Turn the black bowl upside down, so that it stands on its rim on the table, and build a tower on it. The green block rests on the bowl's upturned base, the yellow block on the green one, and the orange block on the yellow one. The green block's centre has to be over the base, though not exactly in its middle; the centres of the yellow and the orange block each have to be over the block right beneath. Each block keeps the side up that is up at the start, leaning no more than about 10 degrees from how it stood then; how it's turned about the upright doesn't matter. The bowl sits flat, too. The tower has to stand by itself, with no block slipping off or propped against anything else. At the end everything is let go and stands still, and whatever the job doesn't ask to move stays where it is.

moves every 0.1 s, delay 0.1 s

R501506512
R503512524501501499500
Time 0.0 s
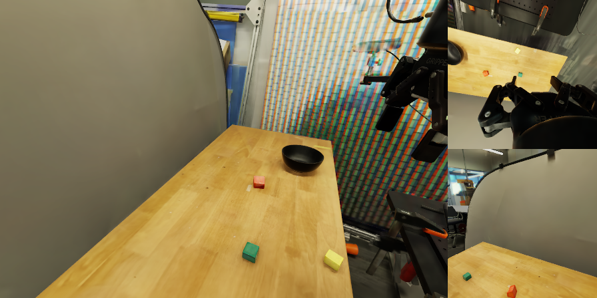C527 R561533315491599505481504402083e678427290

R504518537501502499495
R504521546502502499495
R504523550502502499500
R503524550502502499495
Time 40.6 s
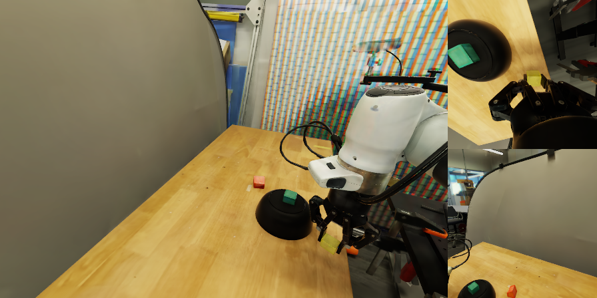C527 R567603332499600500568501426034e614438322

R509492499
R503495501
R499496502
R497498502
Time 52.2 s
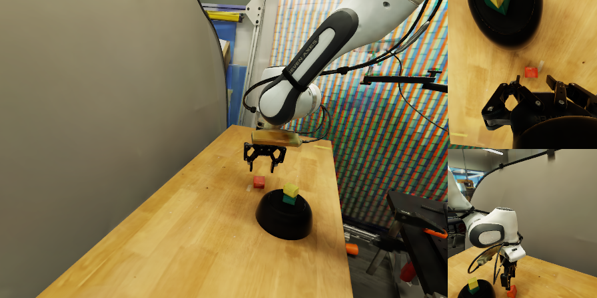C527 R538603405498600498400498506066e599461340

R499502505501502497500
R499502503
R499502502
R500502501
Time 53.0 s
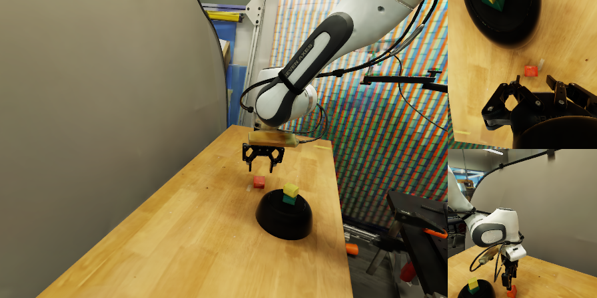C527 R538604406501600499400501508066e597463339

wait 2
R500513500500501501500
R500527500500503501500
R500535500
R498539502
R495531504
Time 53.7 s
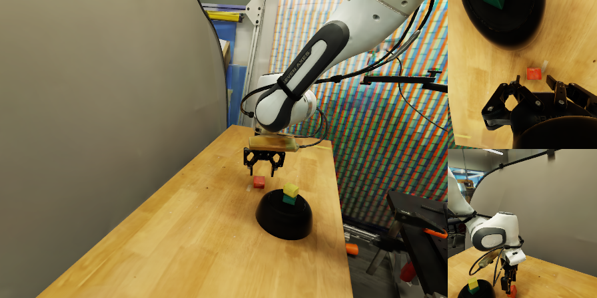C527 R540610405503600498401503510066e596466340

R493520504501501503500
R491510504501501503500
R491504504501501503500
R492502503501501503500
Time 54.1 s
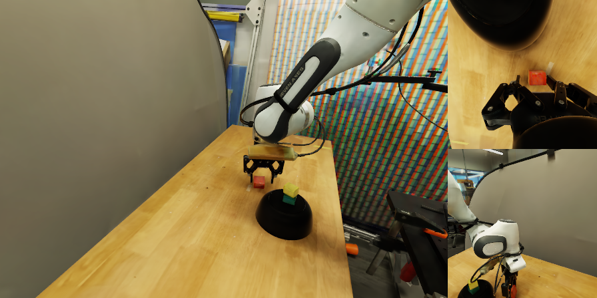C527 R540615406503600499401503510066e594470341

R493503502501501503500
R495503501501501503460
R495503501501500503460
R497503501500500502460
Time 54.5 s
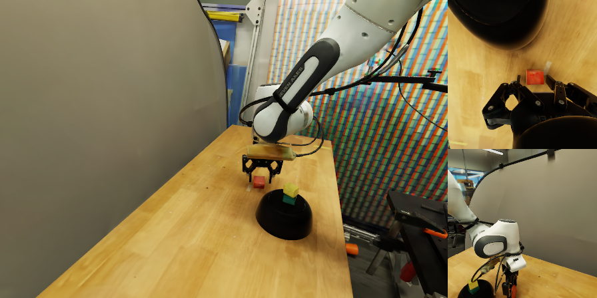C527 R538615406501600499401502511054e594470341

R499502501500500501460
R500500501500500501460
R500500500500500500460
R500500500500499500460
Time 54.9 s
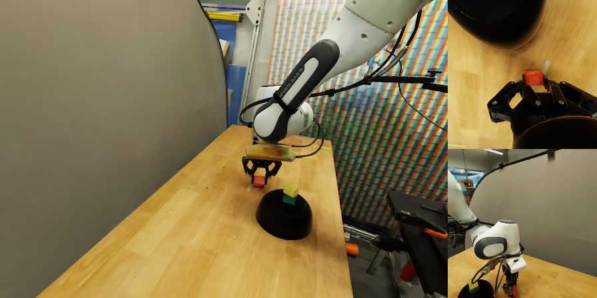C527 R538615407500600499401500511040e594470342

R500500499500499500460
hold
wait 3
R501488500
R501476500
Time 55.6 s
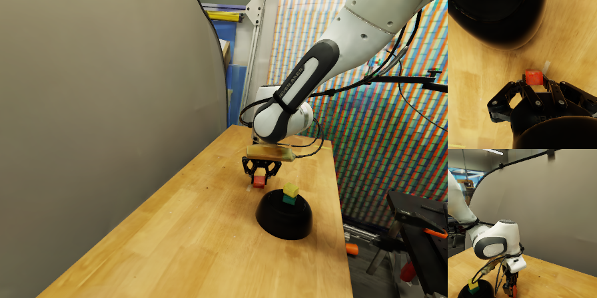C527 R538615407500600499401500511040e595470342

R502458497
R504442493
R508449491
R513462489499500497490
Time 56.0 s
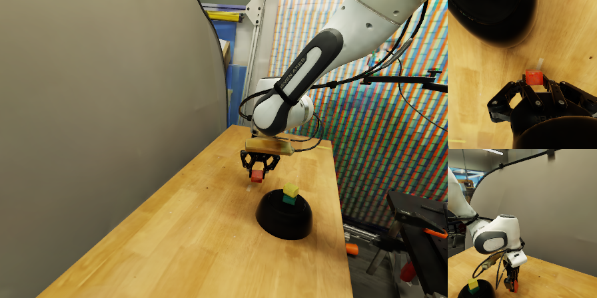C527 R535606408497600501401497511040e596466341

R515478489499500496490
R516489491499500496490
R515493493499500496490
R514493495499500496490
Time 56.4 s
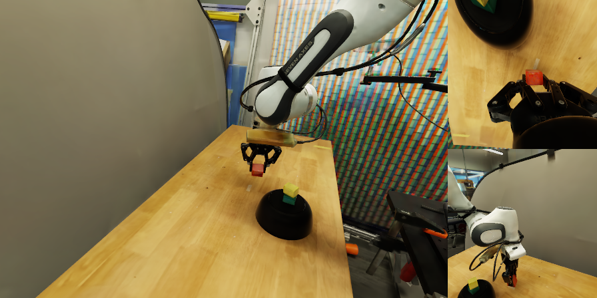C527 R536603406497600500401497511040e598461339

R511491496499500496490
R507491497
R503494498
R501497499
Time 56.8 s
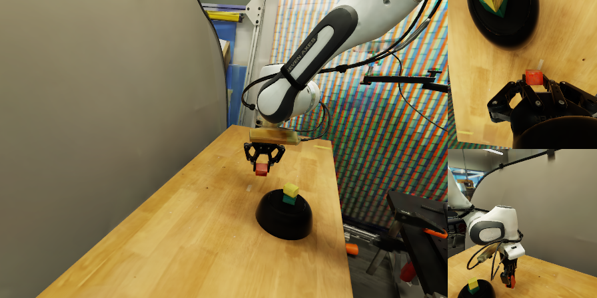C527 R539600405500600499401500510040e598460338

hold
R500503501
R499503501
R499502502
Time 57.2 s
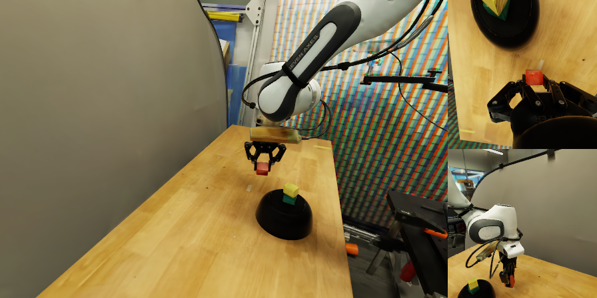C527 R539600405501600499401501511040e599459337

R498502502
R498502502
R498502502
R498502502
R498502502
R501491495
R503480488
R510467471
R516455455
